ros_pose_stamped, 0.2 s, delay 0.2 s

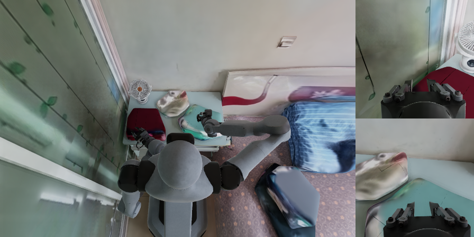R 530 -153 330, 70 12 -70, 16 -99 -1, 32. L 385 321 364, 63 63 -45, 71 -70 0, 31. Camera -171 6 1540, 48 1 -88, 2 -100 0
right_pose: {position: {x: 0.5300, y: -0.1526, z: 0.3302}, orientation: {x: -0.920, y: -0.075, z: -0.384, w: 0.034}}
right_gripper: {position: 0.0318}
left_pose: {position: {x: 0.3845, y: 0.3206, z: 0.3642}, orientation: {x: -0.787, y: -0.328, z: -0.483, w: 0.202}}
left_gripper: {position: 0.0314}

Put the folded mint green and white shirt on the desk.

right_pose: {position: {x: 0.5017, y: -0.1935, z: 0.3413}, orientation: {x: -0.920, y: -0.053, z: -0.388, w: 0.024}}
right_gripper: {position: 0.0321}
left_pose: {position: {x: 0.3845, y: 0.3208, z: 0.3641}, orientation: {x: -0.786, y: -0.328, z: -0.483, w: 0.202}}
left_gripper: {position: 0.0323}
